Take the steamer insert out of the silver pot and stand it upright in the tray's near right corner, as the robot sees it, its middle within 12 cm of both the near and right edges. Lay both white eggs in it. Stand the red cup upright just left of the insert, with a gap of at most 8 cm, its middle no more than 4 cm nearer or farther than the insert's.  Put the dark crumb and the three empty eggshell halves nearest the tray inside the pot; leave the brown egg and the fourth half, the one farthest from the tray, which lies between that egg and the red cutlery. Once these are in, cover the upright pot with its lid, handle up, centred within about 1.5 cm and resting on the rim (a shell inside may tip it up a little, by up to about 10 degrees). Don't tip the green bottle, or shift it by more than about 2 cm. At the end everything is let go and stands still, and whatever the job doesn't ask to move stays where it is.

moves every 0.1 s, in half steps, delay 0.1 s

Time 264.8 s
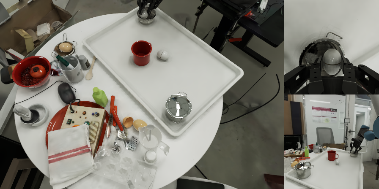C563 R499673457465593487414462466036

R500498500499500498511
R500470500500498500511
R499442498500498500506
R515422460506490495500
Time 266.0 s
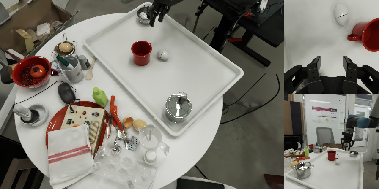C563 R513656421485599494426485434047

R546486377511466482500
R539488398508472483500
R534490416507476488500
R519496456503488492500
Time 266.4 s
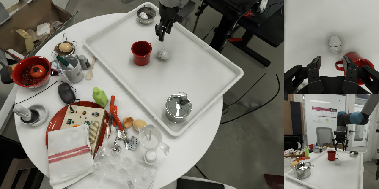C563 R521654397498600499442498419047

R509498481503494496500
hold
hold
hold
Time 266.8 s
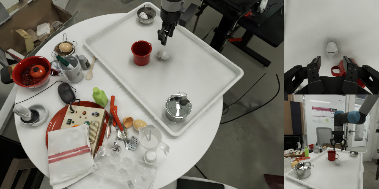C563 R523654393500600500445500417047

hold
hold
hold
R495526504500492500513
R488552508500486500513
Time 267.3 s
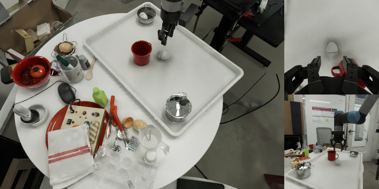C563 R523654393500600500445500416048

R486578509500484500512
R490584507500490500500
R496576506
R500564504
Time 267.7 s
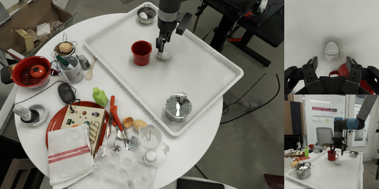C563 R521665394500600500452500413060

R502550504
R501548502
R501538502
R501530502
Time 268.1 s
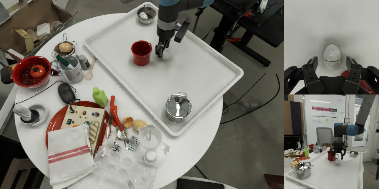C563 R521675394500600500452500412060

R501516502
R499508503
hold
hold
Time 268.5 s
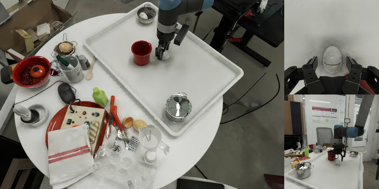C563 R521679394500600500452500412060

hold
R499500503500500500460
R501500502500500500460
R500500500500500500460
R500500500500500500460
